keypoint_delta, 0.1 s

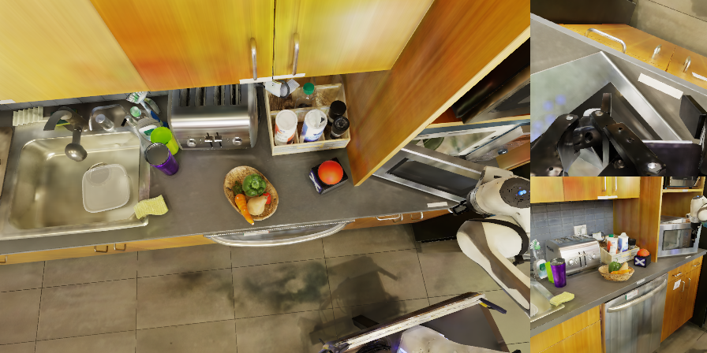R 657 942 193, 31 94 13, -86 33 -38, 65. Camera 1095, -1 96 29, 100 1 0

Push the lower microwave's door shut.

R514511494474500514552481541
